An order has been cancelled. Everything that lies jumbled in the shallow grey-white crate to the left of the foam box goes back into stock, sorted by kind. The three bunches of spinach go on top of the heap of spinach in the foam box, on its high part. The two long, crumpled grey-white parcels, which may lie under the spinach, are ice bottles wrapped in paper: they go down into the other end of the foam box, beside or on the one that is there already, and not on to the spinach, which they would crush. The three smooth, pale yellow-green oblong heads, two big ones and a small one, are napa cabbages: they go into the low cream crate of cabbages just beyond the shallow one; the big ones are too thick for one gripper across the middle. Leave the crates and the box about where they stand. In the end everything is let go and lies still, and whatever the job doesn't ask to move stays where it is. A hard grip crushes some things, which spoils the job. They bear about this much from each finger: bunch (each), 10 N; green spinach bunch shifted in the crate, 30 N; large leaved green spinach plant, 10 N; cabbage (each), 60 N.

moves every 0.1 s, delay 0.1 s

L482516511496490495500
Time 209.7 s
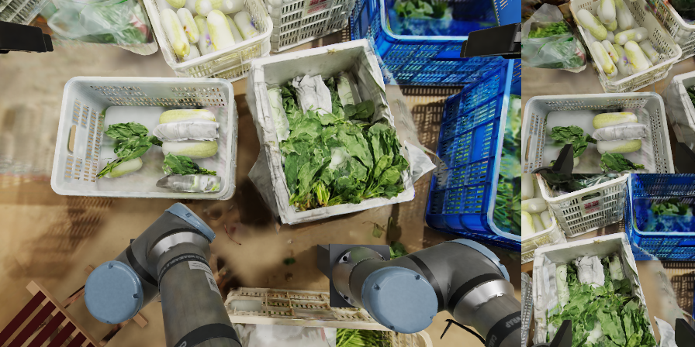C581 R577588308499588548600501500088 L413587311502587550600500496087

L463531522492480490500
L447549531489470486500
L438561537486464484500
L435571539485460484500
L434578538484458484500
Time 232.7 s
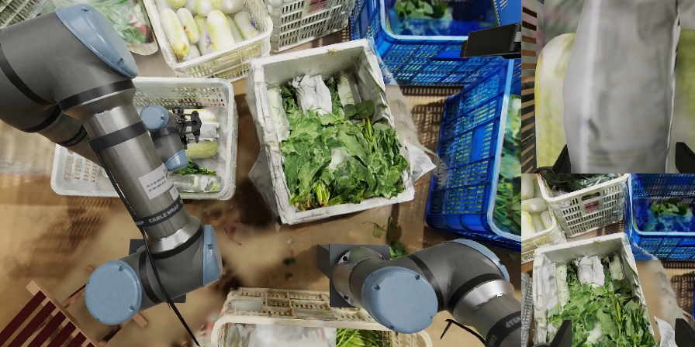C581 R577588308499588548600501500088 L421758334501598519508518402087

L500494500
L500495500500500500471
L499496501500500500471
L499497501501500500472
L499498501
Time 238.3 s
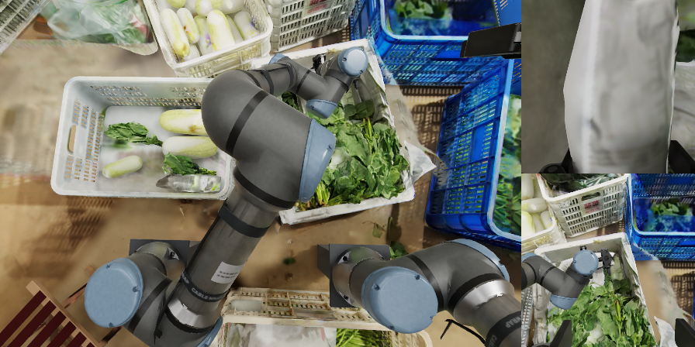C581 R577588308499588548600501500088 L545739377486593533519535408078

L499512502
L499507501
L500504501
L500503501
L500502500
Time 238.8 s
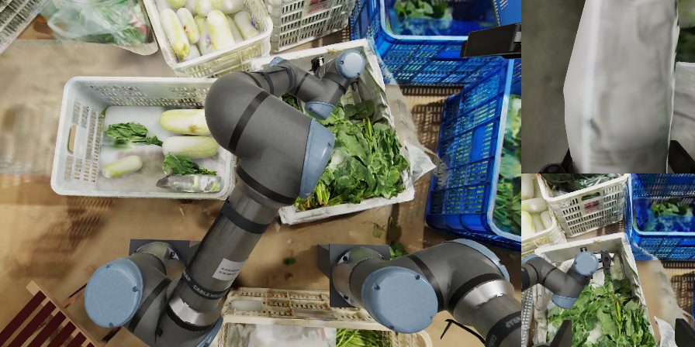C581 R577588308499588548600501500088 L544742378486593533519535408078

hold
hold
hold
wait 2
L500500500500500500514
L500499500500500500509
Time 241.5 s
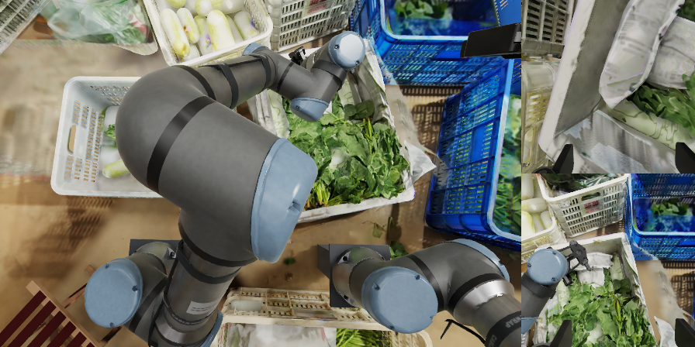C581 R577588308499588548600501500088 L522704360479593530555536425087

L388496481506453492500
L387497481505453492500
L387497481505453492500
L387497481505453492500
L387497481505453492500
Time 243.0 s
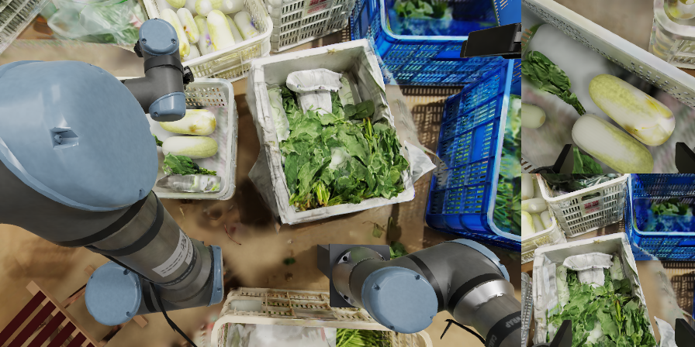C581 R577588308499588548600501500088 L421701345475596507581518556087

L390501481505453492500
L393505482505453492500
L401516484505454492500
L408526486505455493500
L420549488504467495500
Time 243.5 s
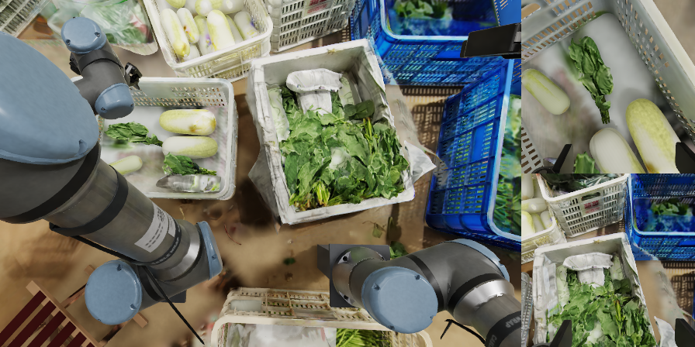C581 R577588308499588548600501500088 L388701340481598501547508588087

L429567490503478496500
L445585493502487498500
L458598495501494499500
L469606496500497499500
L476611497
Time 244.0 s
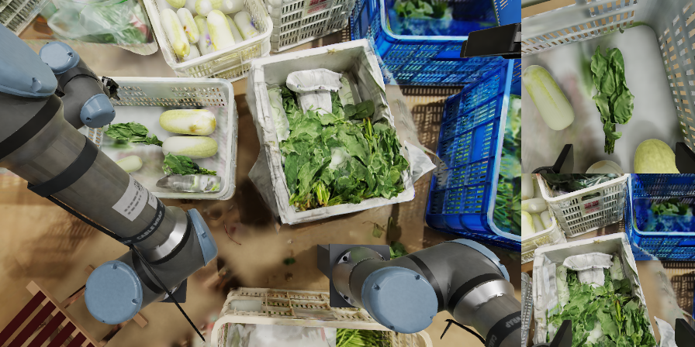C581 R577588308499588548600501500088 L368721338484599499525504597087

L484586498
L490560498
L495535499
L497518499
L499508500
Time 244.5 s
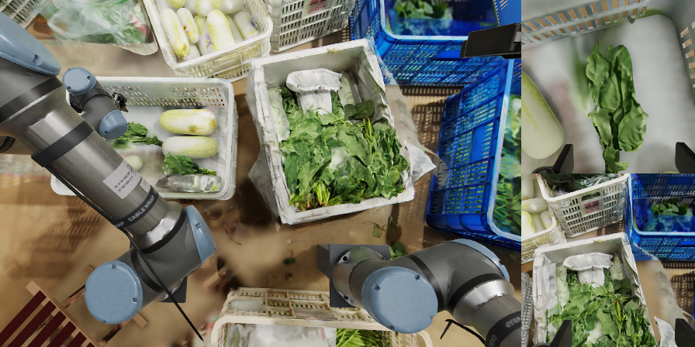C581 R577588308499588548600501500088 L363745337485599499524505597087

hold
L501496501
L501493501
L501493501
L501493501
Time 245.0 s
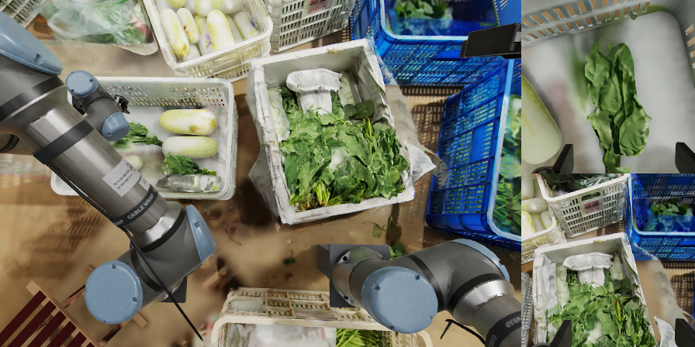C581 R577588308499588548600501500088 L363747337485599499524505597087

L501495500
L501497500
hold
hold
hold
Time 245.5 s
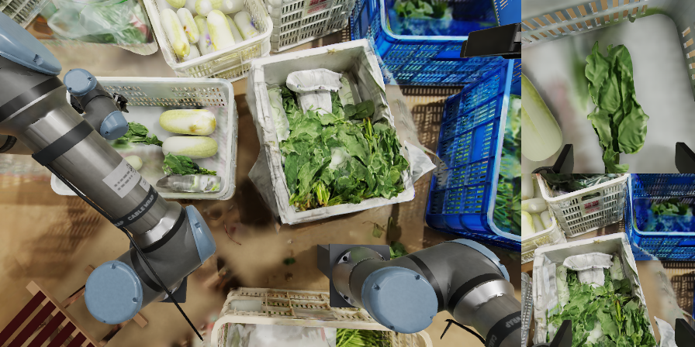C581 R577588308499588548600501500088 L363745337485599499524505597087

L500502500
L500502500
L490523501
L480543503
L474559504
L471568503
L477563502
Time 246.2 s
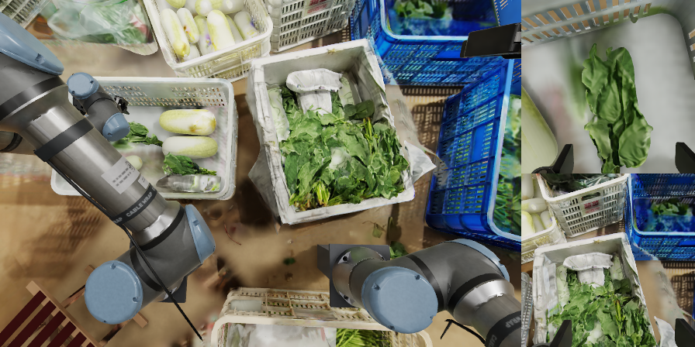C581 R577588308499588548600501500088 L360753338485599499524505597087

L482555501
L488544500
L491535500
L493529500
L495525500
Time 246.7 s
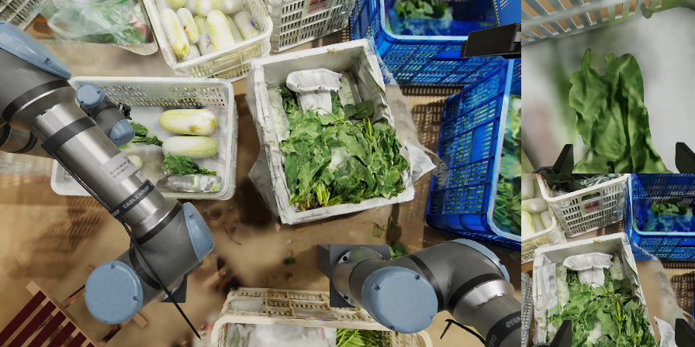C581 R577588308499588548600501500088 L355769339485599499524505597087

L495524500
L496523499
L496517499
L497512499
L498507500
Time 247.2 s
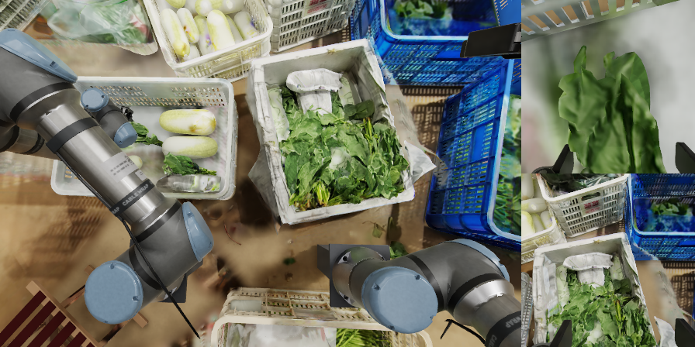C581 R577588308499588548600501500088 L354776339485599499524505597087

L498504500
L499502500
hold
hold
hold
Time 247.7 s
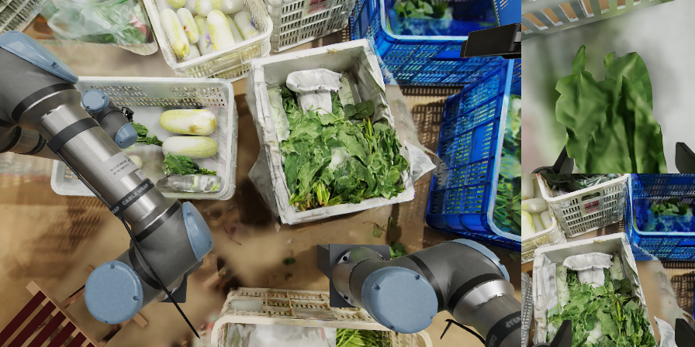C581 R577588308499588548600501500088 L353777339485599499524505597087

hold
L500499500500500501490
L500499500500500501490
L500499500500500501490
hold
hold
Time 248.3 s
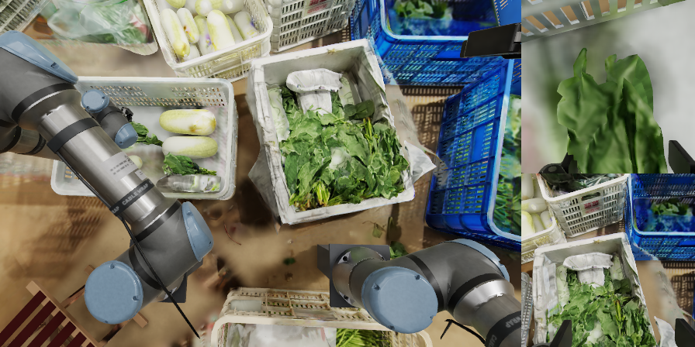C581 R577588308499588548600501500088 L353777339484599499524505597078

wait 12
L499496501
L499493502
L497486504
L496479505
L496466506
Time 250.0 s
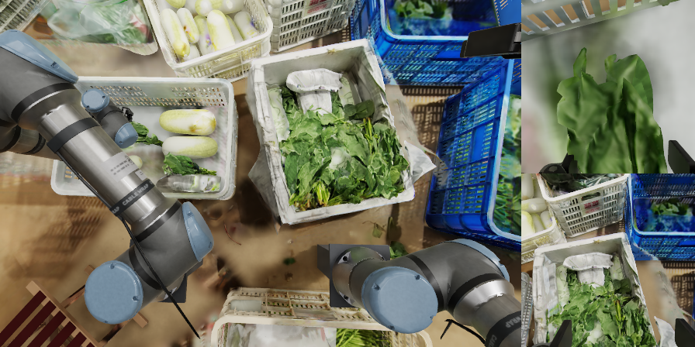C581 R577588308499588548600501500088 L353776339485599499524505597078

L496455505
L497444504
L498435503
L498429502
L499426501
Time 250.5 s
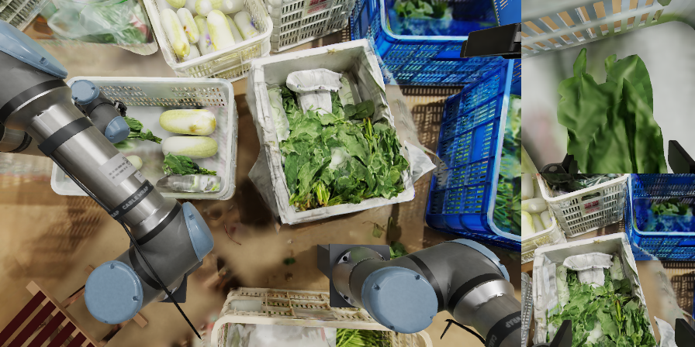C581 R577588308499588548600501500088 L353763340485599499524505597078

L499424501
L499424501
L499442501
L499460500
L499477500
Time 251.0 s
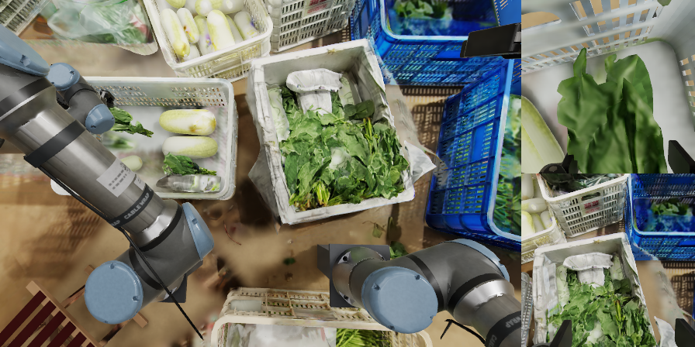C581 R577588308499588548600501500088 L353742340485599499524505597078

L499488500
L499493501
L499496501
L499498501
hold
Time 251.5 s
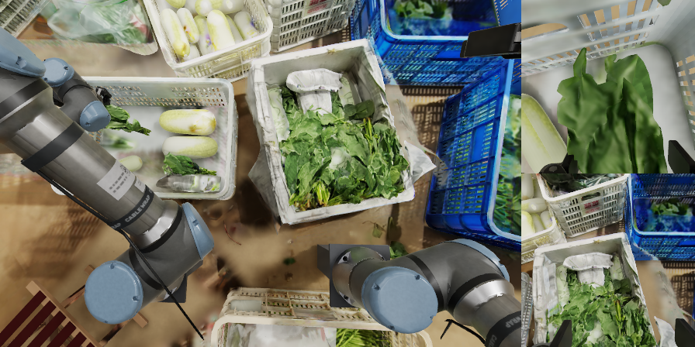C581 R577588308499588548600501500088 L353737340484599499524505597078

hold
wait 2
L500476500
L500452500
L500429499
L500414499
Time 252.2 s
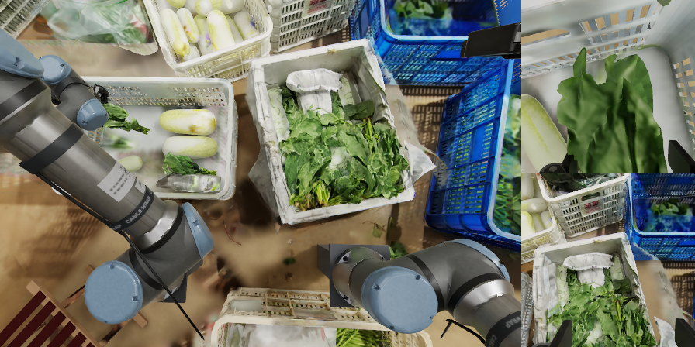C581 R577588308499588548600501500088 L352732340484599499524505597078

L506407498
L511404497
L528410494499503499500
L544418491499506499500
L563437487498511498500
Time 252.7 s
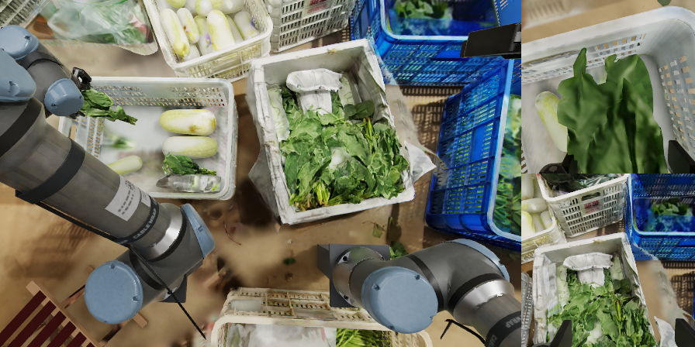C581 R577588308499588548600501500088 L355706340484599499525505597078

L578454485498515497500
L588472483498517497500
L595484482498518497500
L598492481498518497500
L599497481498518497500
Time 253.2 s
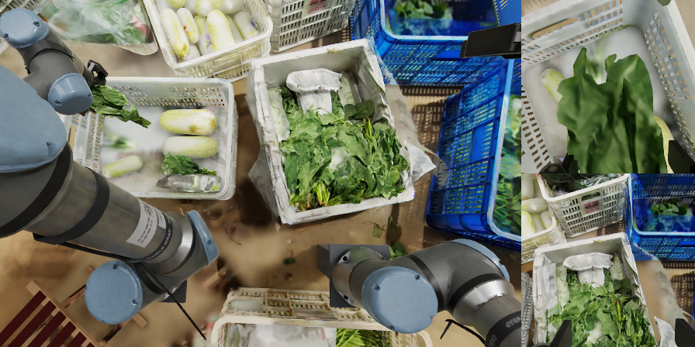C581 R577588308499588548600501500088 L377692336486599499538506592078

L600499481498518497500
L600500481498518497500
L600500480498518497500
L600500480498517497500
L600500480498517497500
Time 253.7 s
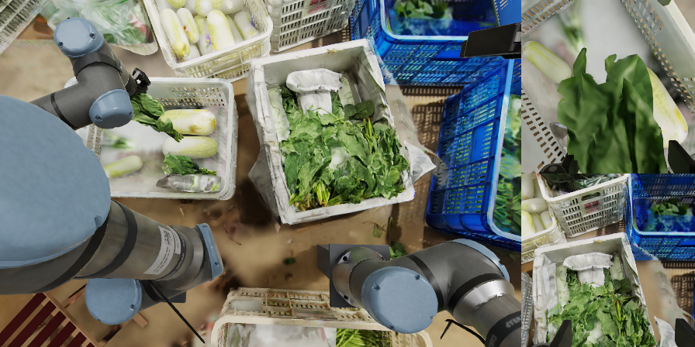C581 R577588308499588548600501500088 L407691330489599500555506583078

L600500480498517497500
L599501480498517497500
L599501480498518497500
L599501480498518497500
L600501480498518497500
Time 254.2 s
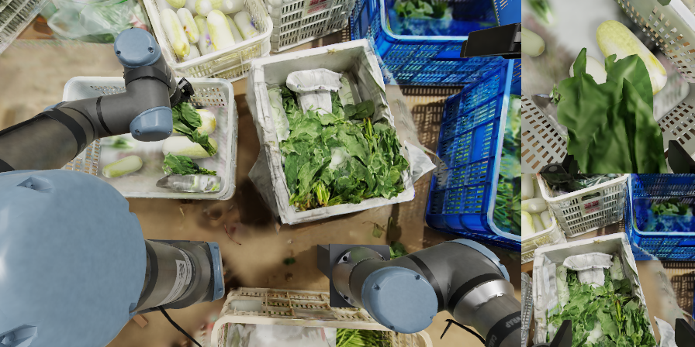C581 R577588308499588548600501500088 L436691325492600500569506572078

L600500480497518497500
L600500480497518497500
L600500481498518497500
L600501480498517497500
L600501480498517497500
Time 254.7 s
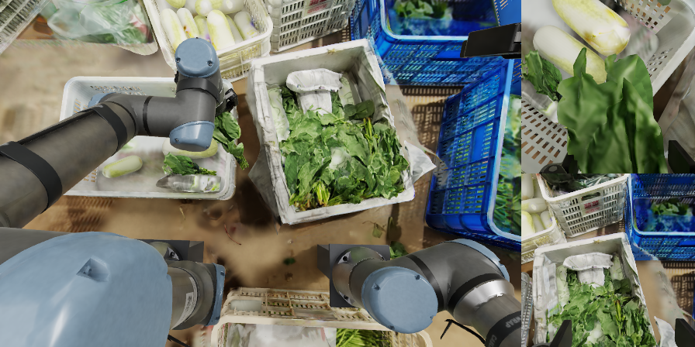C581 R577588308499588548600501500088 L466691319495600499581505558078

L600501480498517497500
L600500480497518498500
L600500481497518498500
L600500481497518498500
L600501481498518497500
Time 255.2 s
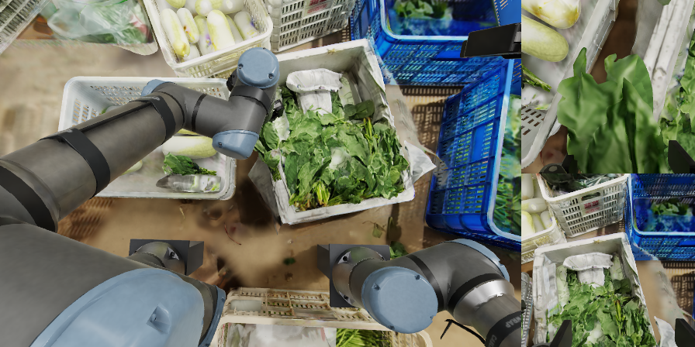C581 R577588308499588548600501500088 L496691313497600498591504542078

L600501480498518497500
L600502480498518497500
L599509480498519497500
L597517480497519497500
L586536482498516498500
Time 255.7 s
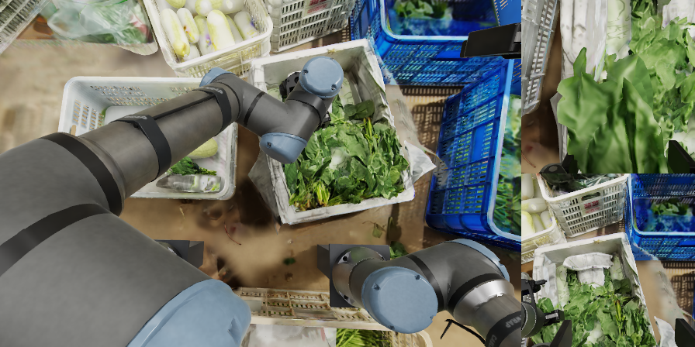C581 R577588308499588548600501500088 L525692308499600496597502524078

L576553484498513498500
L556568488499509499500
L539579492499505499500
L523575495499503500500
L512567497
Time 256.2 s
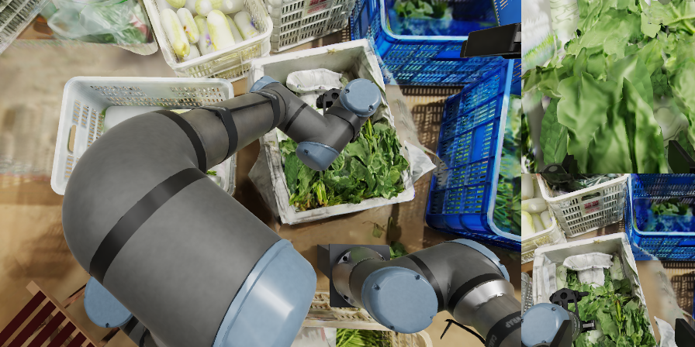C581 R577588308499588548600501500088 L546707304500600495599500512078

L506555498
L503544499
L502531499
L501520499
L501511499
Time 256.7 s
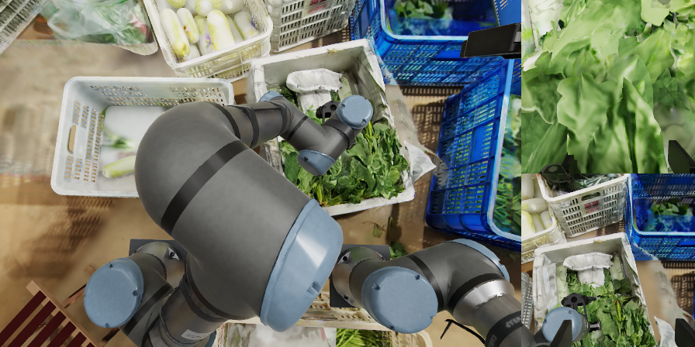C581 R577588308499588548600501500088 L548723303500600494599501511078

L501506499
L501503500
L500502500
hold
hold
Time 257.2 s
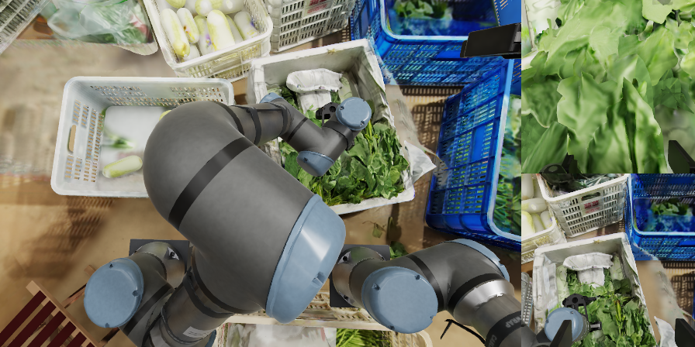C581 R577588308499588548600501500088 L548725303500600494599501511078

hold
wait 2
L500500500500500500510
L500499500500500500510
L500499500500500500510
L500499500500500500510
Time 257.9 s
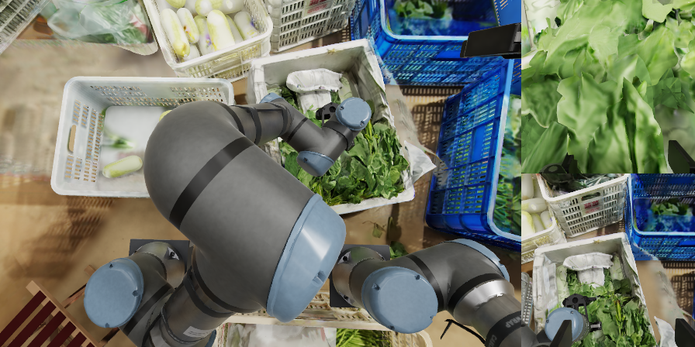C581 R577588308499588548600501500088 L548725303500600494599501511082

hold
hold
hold
L498472502
L496444505
L480425509501504500500
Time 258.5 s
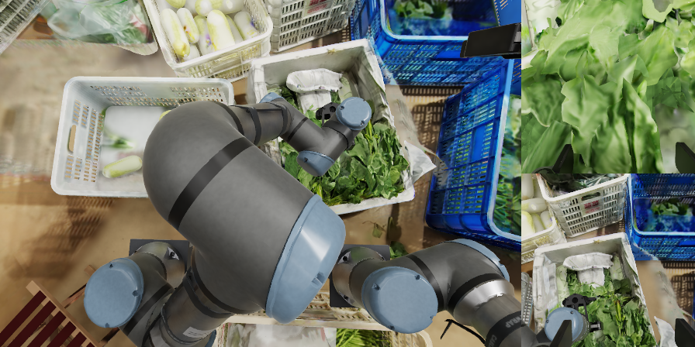C581 R577588308499588548600501500088 L548723303500600494599501511087

L464415512501508500500
L440427516503519501500
L421442519504529501500
L405463521504535501500
L395479523505538502500
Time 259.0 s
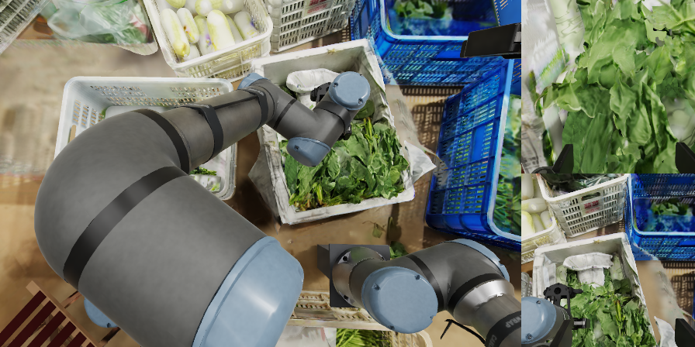C581 R577588308499588548600501500088 L536701308499600496600500497087

L389491523505540502500
L386497524505540502500
L385501523505540502500
L385502523505540502500
L385503523505540502500
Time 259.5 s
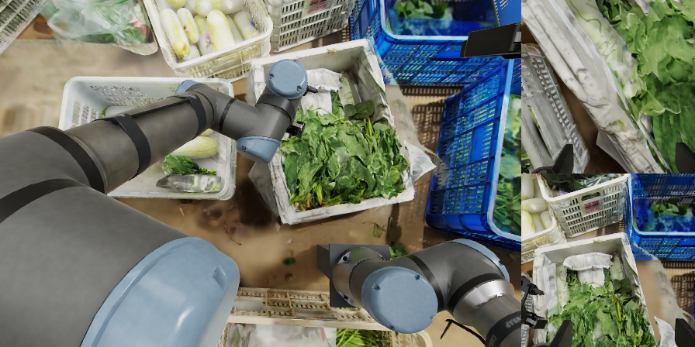C581 R577588308499588548600501500088 L504698316498600502591503458087

L385503523505540502500
L385503523505540502500
L385503523505540502500
L385503523505540502500
L385502523505540502500
